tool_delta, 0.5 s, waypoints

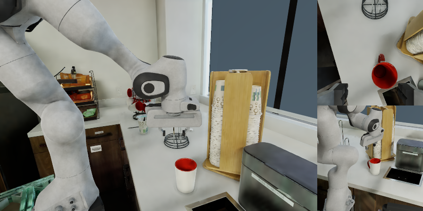R 49 260 552, 1 99 17, 100 0 -6, 67. Camera 506, -1 26 97, 100 4 0

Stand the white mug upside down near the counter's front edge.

R506546594500500500501
